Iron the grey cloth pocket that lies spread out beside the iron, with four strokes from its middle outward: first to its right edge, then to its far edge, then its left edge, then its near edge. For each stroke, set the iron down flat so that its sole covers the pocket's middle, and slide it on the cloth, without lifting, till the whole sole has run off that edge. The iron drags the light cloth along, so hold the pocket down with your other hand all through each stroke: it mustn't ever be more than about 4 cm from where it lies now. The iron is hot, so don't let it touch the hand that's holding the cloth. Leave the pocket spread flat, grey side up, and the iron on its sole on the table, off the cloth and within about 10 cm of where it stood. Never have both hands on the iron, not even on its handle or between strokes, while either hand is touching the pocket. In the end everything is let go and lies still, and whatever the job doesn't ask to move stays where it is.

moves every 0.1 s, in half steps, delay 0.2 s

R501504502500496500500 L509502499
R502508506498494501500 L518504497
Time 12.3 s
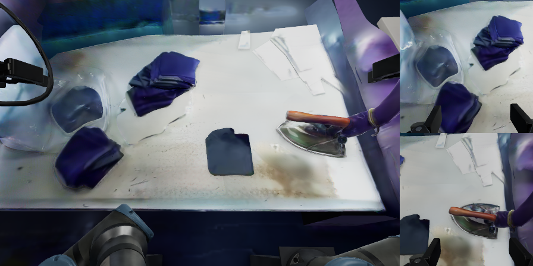C561 R592586330502588547600499498088 L410586334502588548600499498087

R504518512498484504500 L541516495503500500500
R504526516498478504500 L555528495
R508538521496470505500 L580546492506500501500
R509544526495466506500 L591558489506500501500
R512552531493458507500 L611574487507500500500
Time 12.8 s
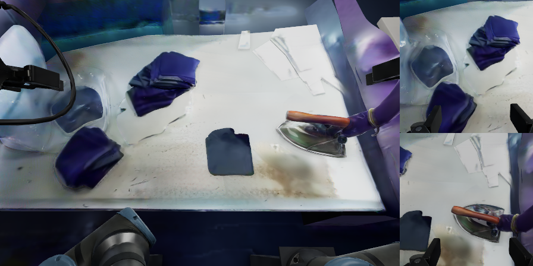C561 R593590333494589545599501511088 L419591333502587549600499498087

R512556533493454507500 L620582485507498500500
R514564537493450507500 L634594485507498500491
R515564538493448507500 L639600484507498500491
R518568539490444507500 L646610484507500500486
R517570537489444505500 L649616482510500500494
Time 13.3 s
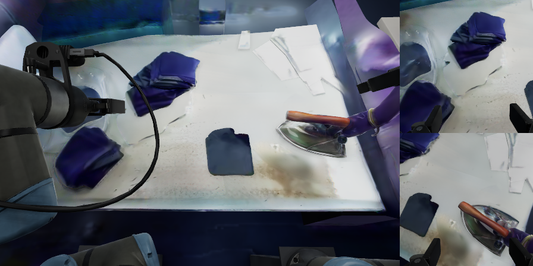C561 R596604341474590534588509546088 L448610329501584555600499499078

R517572537489444505500 L652620482510500500492
R517574537489444505500 L652622482508500501500
R518574536490446503500 L648622483507500500500
R518574536488446501500 L645624482507500500500
R518570532490450500500 L636620484507498500500
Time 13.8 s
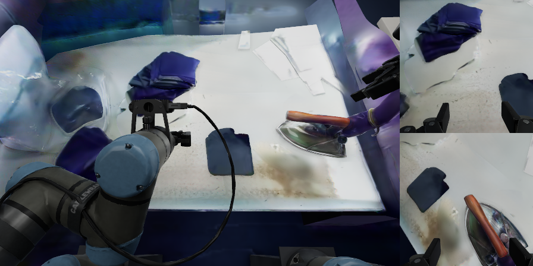C561 R600621349460591510559517579088 L482637326501580561600499499070

R518568532490454500500 L632616484507498503500
R514564527493460500500 L618606486508498501500
R513560525492464499500 L609602488507500500500
R508554519493472500500 L587592491
R506550515494478499500 L577582494503500500500
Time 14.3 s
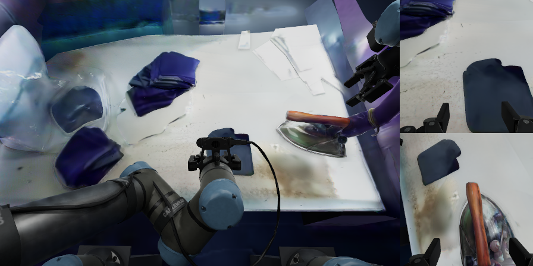C561 R604636356460591489529523593088 L511663322500576565600500500070

R504542509497488500500 L551568495
R502534506499492498500 L536558496
R500524503 L514540500
R498518501 L508526501
R500508500 L501510502
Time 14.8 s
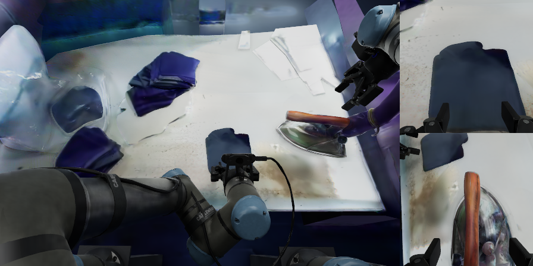C561 R605645358462591483519526595088 L522678321500575566600500500070

R500504500 L500504500
hold
hold
R499510496 L501504502
R500518493500502500500 L503506500
R501534487500504500493 L503512500
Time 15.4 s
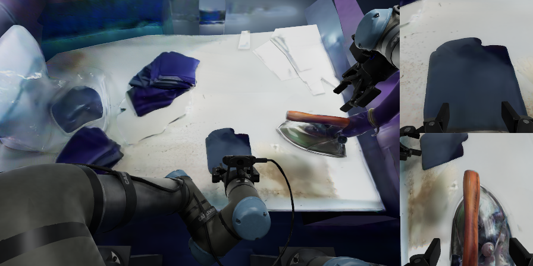C561 R605646358462591483519526595088 L523680321500575566600500500070

R501542484500506500493 L503514500
R500554480501506502480 L503520500
R500558480501504502487 L503522500
R499558481500502500480 L503522500
R497554485500500500492 L501520502
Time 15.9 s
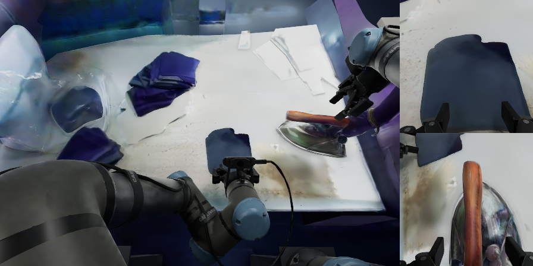C561 R605656354461591484522525594068 L523683321500575566600500500070

R497540490500500500493 L501514502
R497530492 L500510500
R498514497 L500504500
R499506498
hold
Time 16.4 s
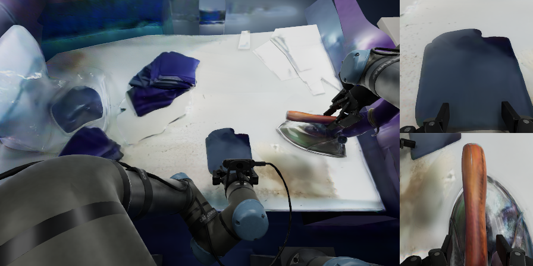C561 R604665351461591484522526594060 L523686321500575566600500500070

hold
R500500503500500500460 L500502500
R500500503500500500460
R500500503500500500460 L500504500
R498500501500500500460
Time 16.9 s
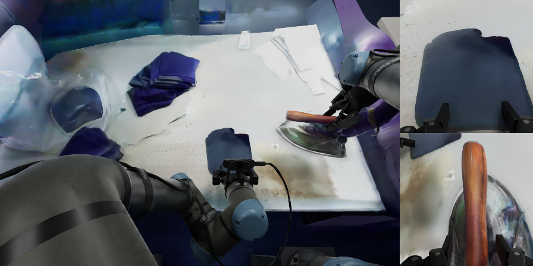C561 R604665351461591484522526594043 L523686321500575566600500500070

R498500501500500500469
R498500501500500500469
R500500500500500500469
hold
R500492500
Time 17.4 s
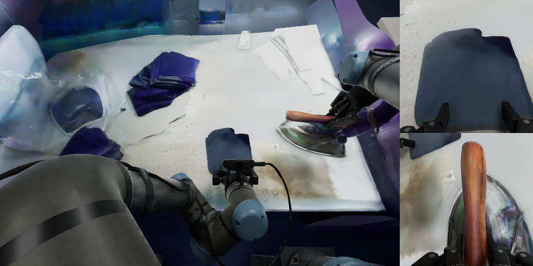C561 R604665351461591484522526594032 L523687321500575566600500500070

R500486500
R493470500 L500504500
R487460502 L500504500
R464456501502498499490
R446460500502496499490 L500504497
R414470497502492499490 L500504497
R399482493502492499490
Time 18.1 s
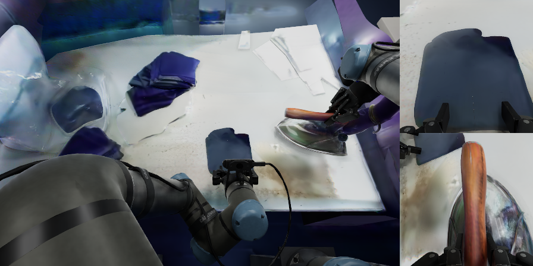C561 R598658351462591483521526594032 L523687321500575567600500500070

R378492494502490499490
R370494494502490499490
R359496495502488499490
R355496493503488500490
R353496495503488500490
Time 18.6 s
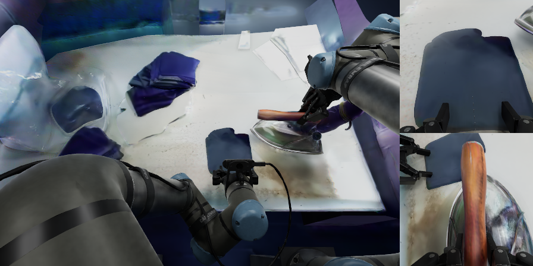C561 R571656350465591480514526596032 L523687321500575567600500500070

R355496493503488500490
R363496495502488499490
R369496493502488499490
R388502494502490499490
R400508498503492500490
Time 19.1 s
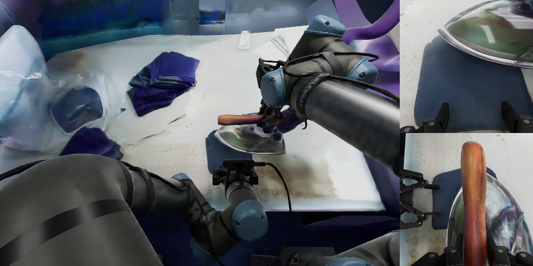C561 R539657348467592478504525597032 L523687321500575567600500500070

R426516499
R441520500500496500490
R471522501
R488526501
R500520503
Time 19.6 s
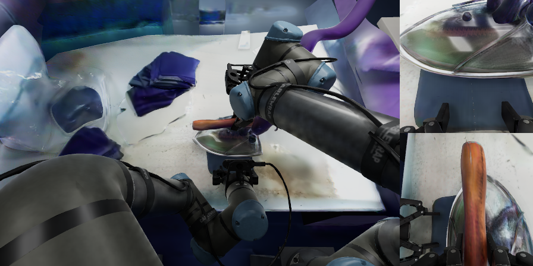C561 R522661347469592476500525597032 L523687321500575567600500500070

R501520502
R500510503
R501506502
hold
hold
